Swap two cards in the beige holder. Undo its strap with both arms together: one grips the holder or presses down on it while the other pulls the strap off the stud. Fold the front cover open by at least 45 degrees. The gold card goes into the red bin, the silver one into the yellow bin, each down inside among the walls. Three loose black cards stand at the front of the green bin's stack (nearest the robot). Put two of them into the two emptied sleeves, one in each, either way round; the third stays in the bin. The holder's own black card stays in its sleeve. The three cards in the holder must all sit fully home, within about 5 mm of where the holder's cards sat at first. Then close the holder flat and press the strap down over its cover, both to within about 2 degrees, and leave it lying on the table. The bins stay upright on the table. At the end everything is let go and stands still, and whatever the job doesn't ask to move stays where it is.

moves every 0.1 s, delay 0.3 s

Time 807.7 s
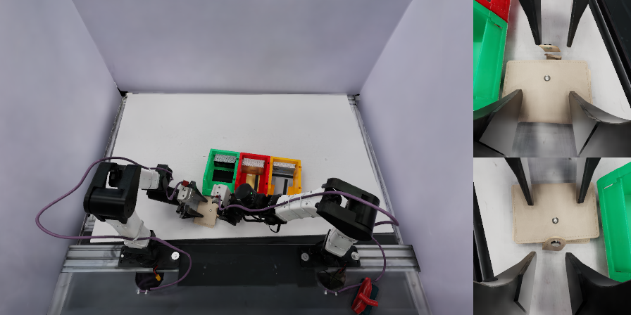C559 R485730329419556517522501598032 L472732332594531486485501401054

R499485503502501506495 L493515496501502509500
R497486503502501505495 L492515496501502509500
R498488503501501504495 L492515495500502509500
R498489502501501503495 L492515495500502509500
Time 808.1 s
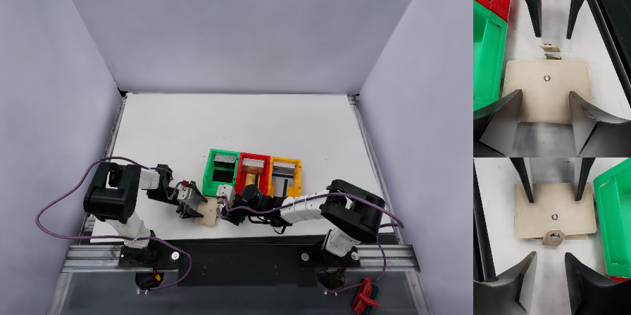C559 R487729329417552518521501598028 L472732332594531486485501401054

R498490502501501503495 L492515495500502509500
R499491502501501502495 L492515496501502509500
R499495502501500501495 L492515496501502509500
R500499501500500500495 L492515496501502509500
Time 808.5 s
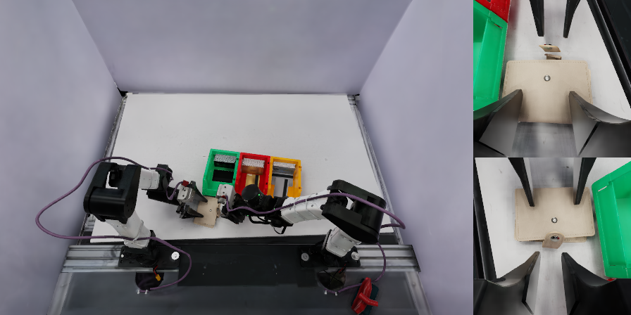C559 R487727329416551518521500598023 L472732332594531486485501401054

R500501501500500500495 L492515496501502509500
R500501501500500500495 L493515496501502509500
R500501500500500500495 L493515496501502509500
R500501500500500500495 L492515496501502509500
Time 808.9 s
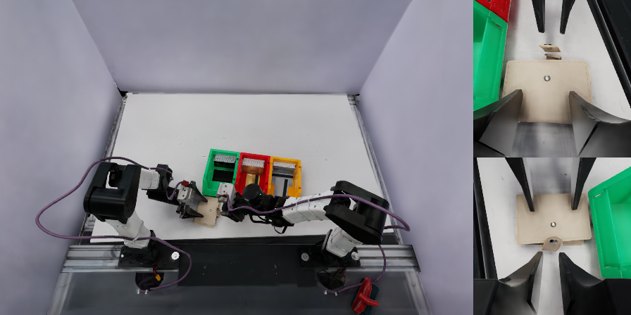C559 R486725329415549519521499598016 L472732332594531486485501401054

R500501500500500500495 L492515495500502510500
R500501500500500500495 L492515495500502510500
R500501500500500499495 L492515496500502509500
R500501500500500499495 L492515496500502509500
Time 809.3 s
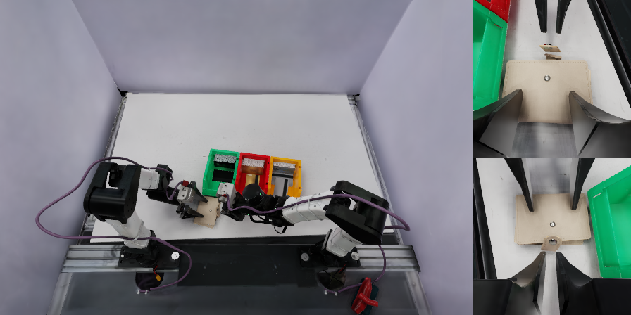C559 R486725329415549519522499598009 L472732332594531486485501401054

L492515496501502509500
L492515496501502509500
L492515496501502509500
R500501500499500499508 L492515496501502509500
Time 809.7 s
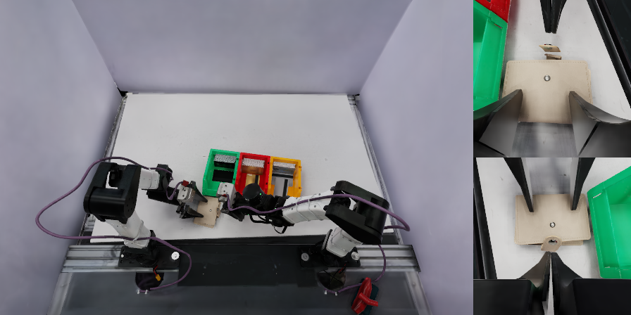C559 R486725329415549519522499598000 L472732332594531486485501401054

L492515496501502509500
L492515496501502509500
L492515496501502509500
L493515496501502509500
L493515496501502509500
L492515496501502509500
R499499501 L492515495500502509500
R499499500 L492515495500502510500
